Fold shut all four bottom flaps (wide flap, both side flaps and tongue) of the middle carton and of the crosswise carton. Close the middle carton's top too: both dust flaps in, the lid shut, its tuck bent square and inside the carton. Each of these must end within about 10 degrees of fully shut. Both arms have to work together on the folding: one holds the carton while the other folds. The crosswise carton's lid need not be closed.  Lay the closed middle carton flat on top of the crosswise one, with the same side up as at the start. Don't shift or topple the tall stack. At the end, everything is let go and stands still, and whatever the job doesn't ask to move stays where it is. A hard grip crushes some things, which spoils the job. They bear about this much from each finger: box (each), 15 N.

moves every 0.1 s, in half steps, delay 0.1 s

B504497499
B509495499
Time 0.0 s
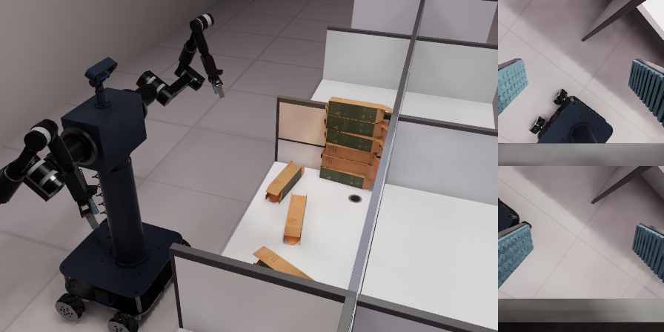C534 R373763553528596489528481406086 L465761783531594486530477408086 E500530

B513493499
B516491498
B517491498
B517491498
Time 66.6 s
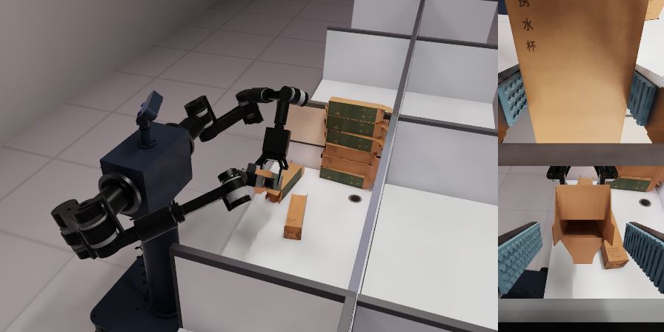C534 R508748591526561575595498468077 L518773620482579441595498468061 E523542

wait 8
R502504504
R504506508
R504512516
R506518522
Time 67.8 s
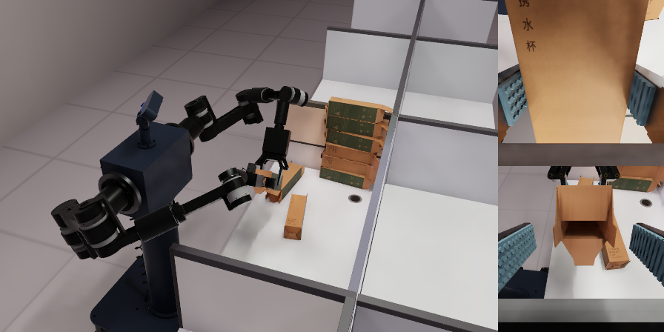C534 R508748592526561575595498468082 L518773620482579441595498468061 E523542

R508520522
R508520524
R506516518
R504510512
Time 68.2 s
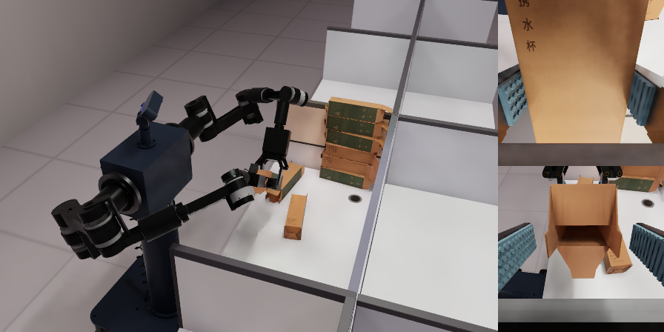C534 R510752597526560575595498468082 L518773620482579441595498468061 E523542

R502504506
hold
R500500500500500498460
R500502500500500500460
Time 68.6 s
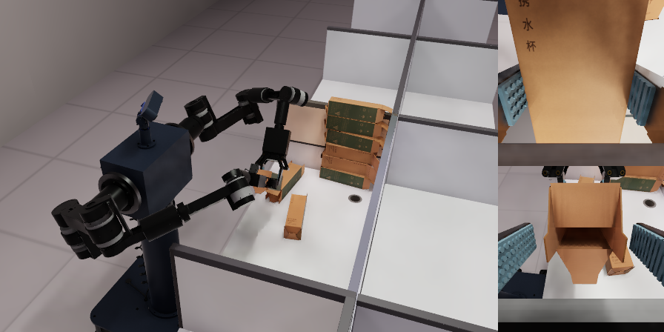C534 R510753598526560575595498468078 L518773620482579441595498468061 E523542

R500502500500500500460
R500500500500500500465
R500500500500500500484
hold
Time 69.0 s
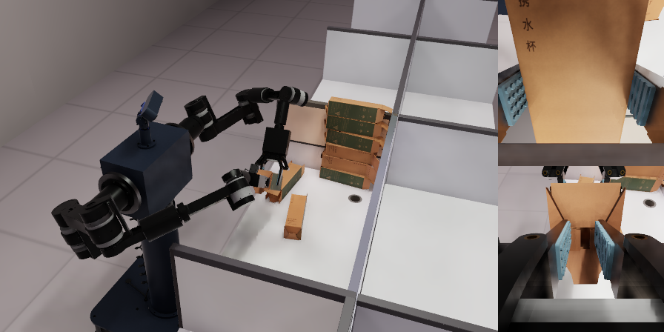C534 R510753598526561575595499468021 L518773620482579441595498468061 E523542

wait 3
R500502502
R500502504
R502506506
R504508508
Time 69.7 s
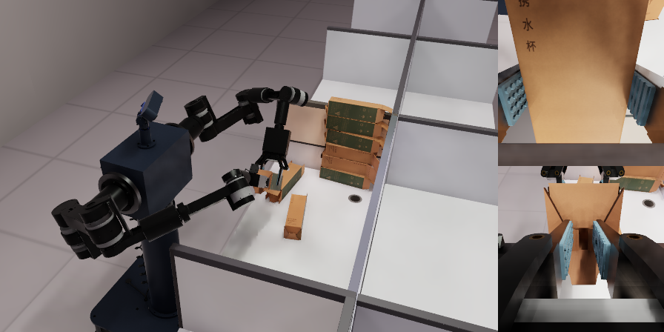C534 R510753598526560575595498468019 L518773620482579441595498468061 E523542

R502506508
R502504508
R500504504
R500502502
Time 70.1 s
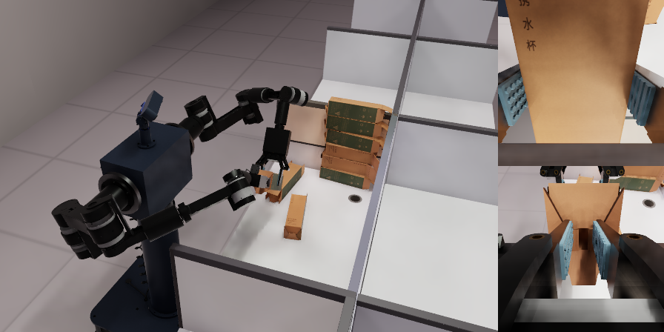C534 R511754599526560575595498468019 L519773621482579442595498469061 E523542

R496494492
R492486482
R488474464500500500492
R483462452500500500492
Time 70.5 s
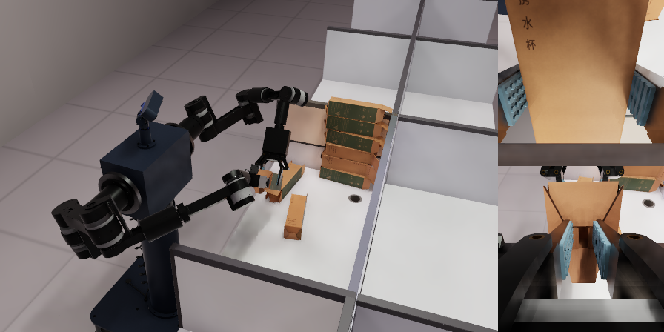C534 R510752597526560575595498468018 L518773620482579441595498469061 E523542

R487468458500500500492
R490478470
R496490486
R500496496
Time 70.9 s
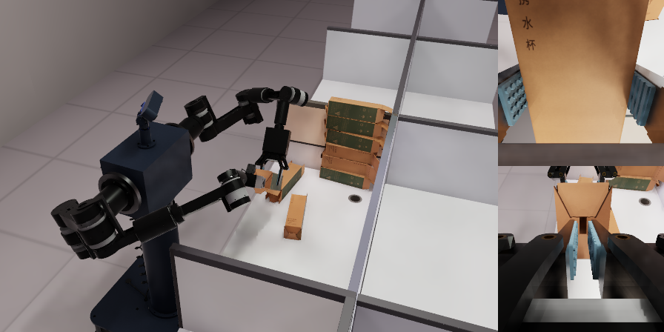C534 R507747589526561575595499468010 L518773620482579441595498468061 E523542

hold
hold
R496512494
R494522484
R492538472
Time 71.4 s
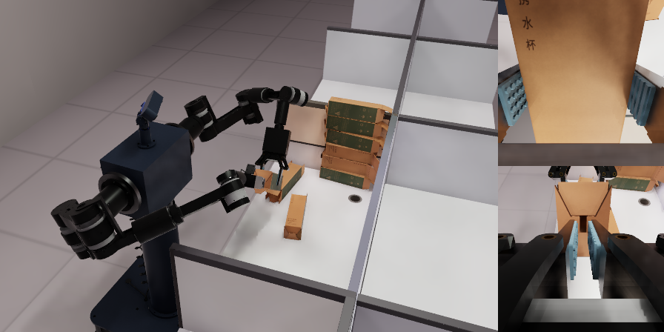C534 R507748588526560575595498468010 L518773620482579441595498468061 E523542

R490552462
R492554466
R494552472
R502544502
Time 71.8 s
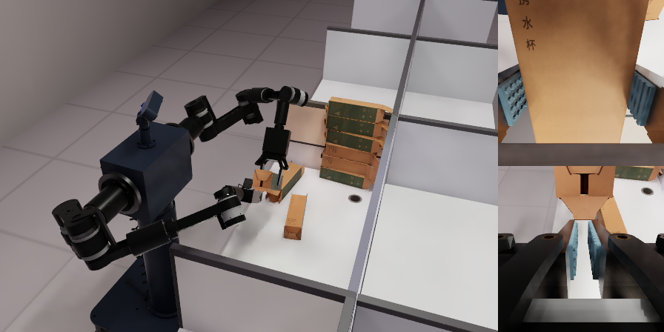C534 R505758582526561575595498469010 L518773620482579441595498468061 E523542

R510538526
R510516534
R510496532
R508480528
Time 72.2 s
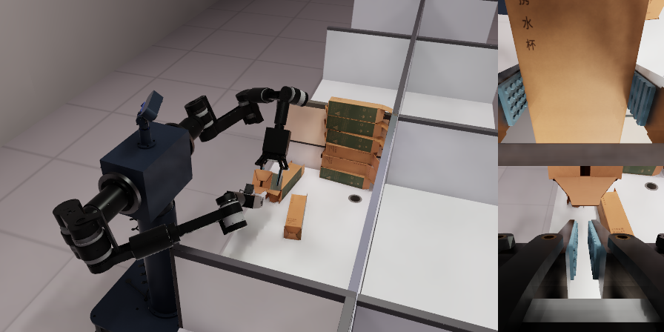C534 R506764586526561575595499468010 L518773620482579441595498468061 E523542

R506470524
R504466520
R504466522
R506474524
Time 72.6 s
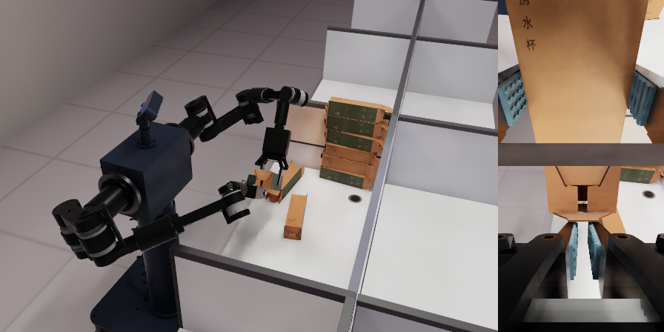C534 R508757591526561575595498468010 L518773620482579441595498468061 E523542

R508480526
R508486526
R508492526
R506500522
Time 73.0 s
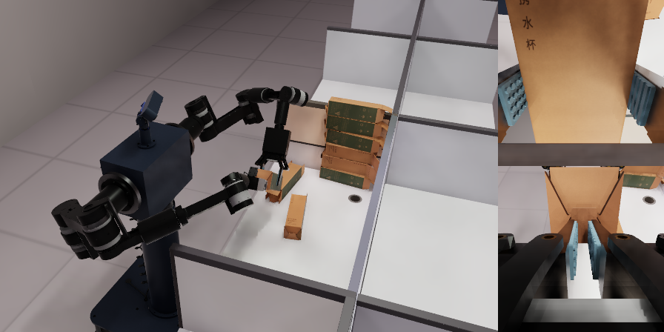C534 R509754596526561575595498468010 L518773620482579441595498468061 E523542

R504506518
R504508514
R502506510
R502502506
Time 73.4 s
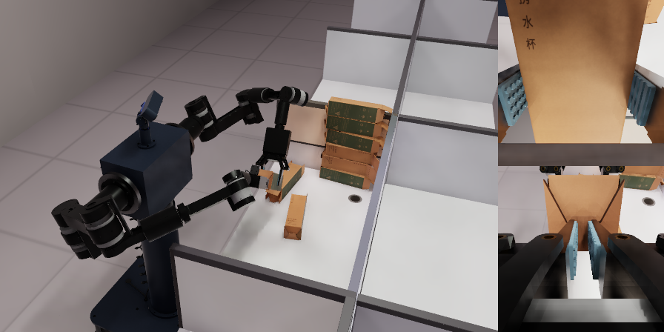C534 R511754598526561575595498468010 L519773621482579442595498469061 E523542

R500500504
R498496496
R496490490 L498498498
R492480480
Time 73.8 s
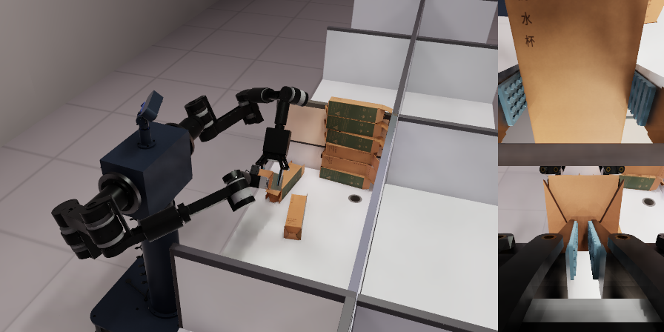C534 R511754598526561575595498468010 L519773621482579441595498469061 E523542

R490474470
R492474474500500500523
R494476484500500498523
R496476488500500498539
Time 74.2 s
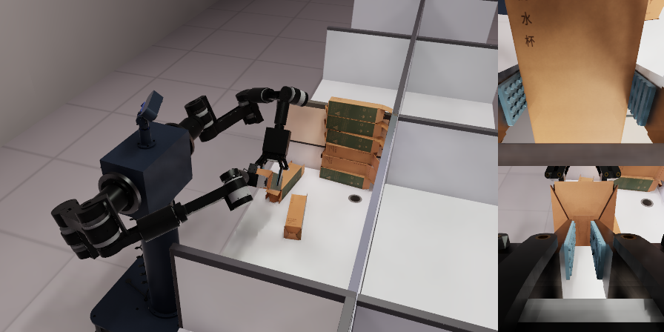C534 R509749594526561575595498468021 L518773620482579441595498468061 E523542

R496476486500500500526
R496478488500500500538
R496478488500500500525
R498484492500500500525
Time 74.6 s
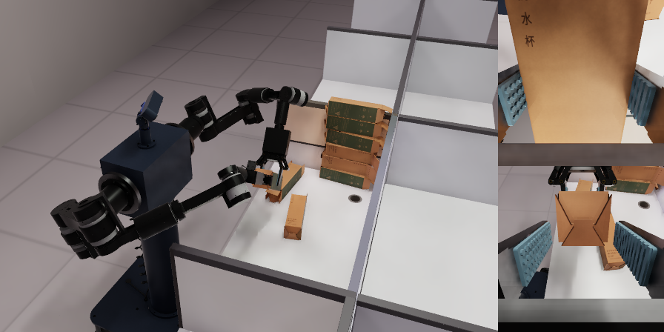C534 R508744591526560575595498468064 L518773620482579441595498468061 E523542

R498488494500500500513
R498494496500500500508
hold
hold
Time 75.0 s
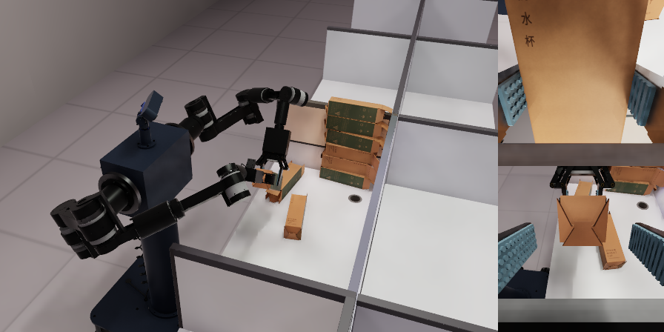C534 R507742590526560575595498468081 L518773620482579441595498468061 E523542

hold
L510502502508500500500
L522506506516498498500
L538512510526494494500
L550516513536494490500
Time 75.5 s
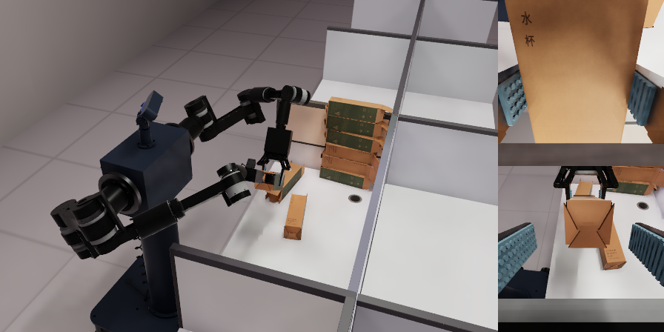C534 R507742590526560575595498468081 L522774621484583447595499470061 E523542

L552518513540494490500
L552520511540494490500
L552526513538494490500
L552530513538492492500
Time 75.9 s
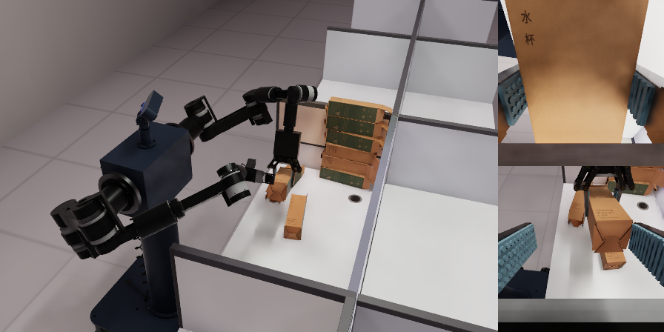C534 R507742590526560575595498468081 L533777625493596472597500475061 E523542

L550536511538492492500
L548540511536494492500
L538550510524496494500
L526560506514498496500
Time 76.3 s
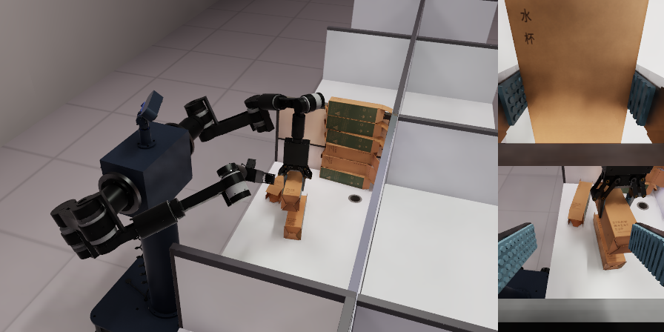C534 R507742590526560575595498468081 L544785627500600497598499480061 E523542

L516550502506500500500
L510536502
L504520500
L500506500
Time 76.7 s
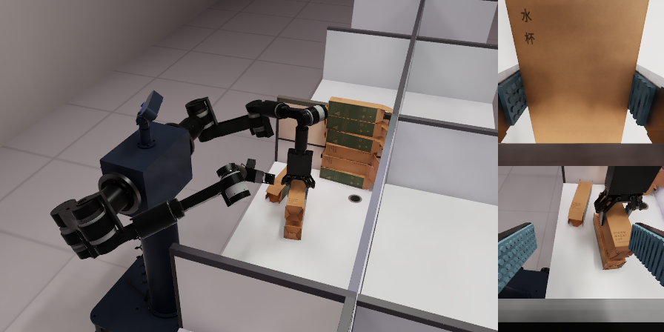C534 R507742590526560575595498468081 L547794628500600502598500480061 E523542

hold
hold
L500508500
L500516500
L500528500
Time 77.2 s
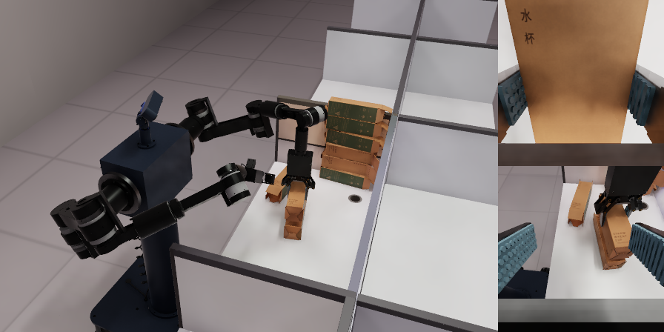C534 R507742590526560575595498468081 L547795628501600502598500480061 E523542

L500536502
L500530502
L500522500
L500514500
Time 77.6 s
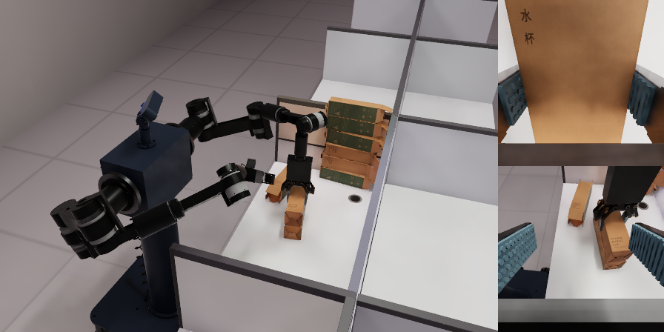C534 R507742590526560575595498468081 L547802628500600502598500480061 E523542

L500510500
L500504500
hold
hold
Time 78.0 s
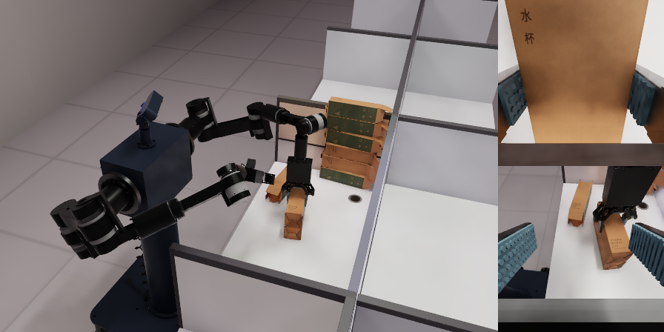C534 R507742590526560575595498468081 L547803628500600502598500480061 E523542

hold
L500502500500500500524
L500502500500500500524
L500500500500500500519
L500500500500500500506
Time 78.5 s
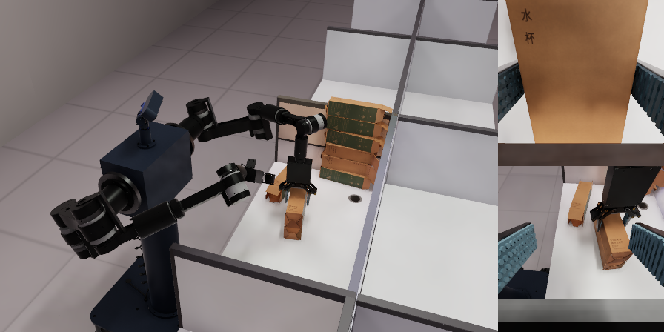C534 R507742590526560575595498468081 L547803628500600502598500480081 E523542

hold
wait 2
L500484500
L502466500
L500444500
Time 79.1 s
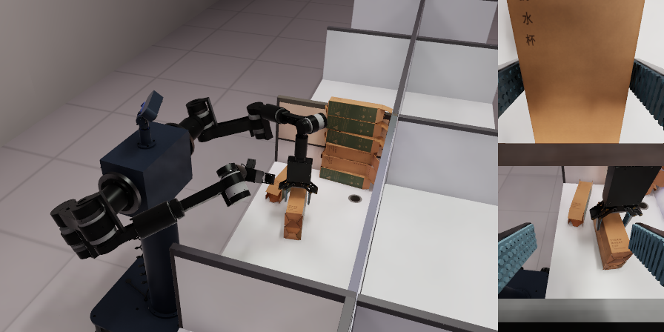C534 R507742590526560575595498468081 L548802628500600502598500480083 E523542

L496428500
L470428510
L446434519
L428442527
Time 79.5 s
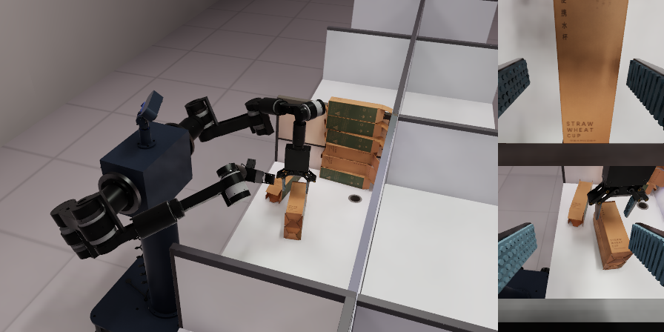C534 R507742590526560575595498468081 L543788630500600502598500480083 E523542

L416446531
L432458527
L450468521
L476484510
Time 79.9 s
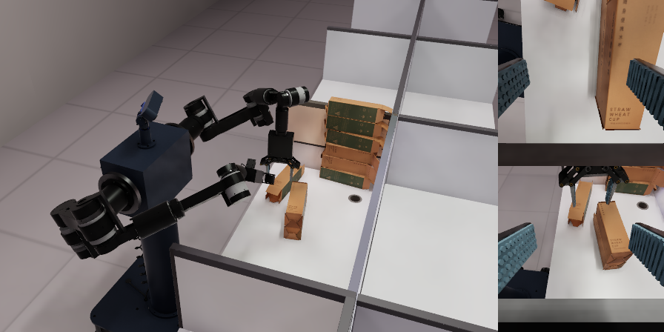C534 R507742590526560575595498468081 L528777635501600502598500480083 E523542

L494496504
hold
hold
hold
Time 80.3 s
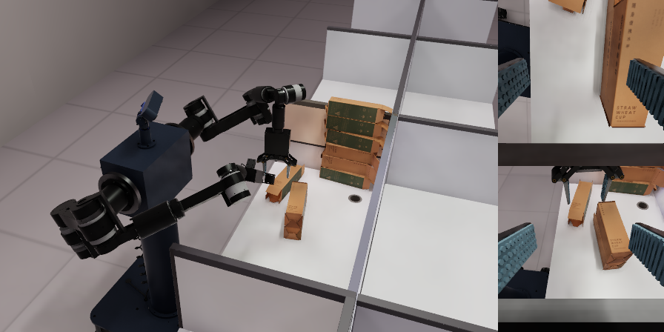C534 R507742590526560575595498468081 L526776636501600502598500480083 E523542

hold
hold
hold
hold
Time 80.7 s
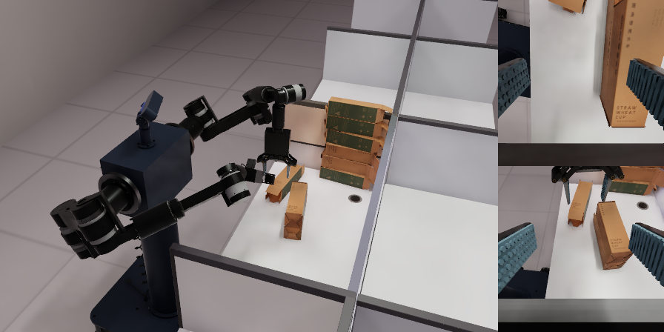C534 R507742590526560575595498468081 L526776636501600502598500480083 E523542

hold
hold
hold
hold
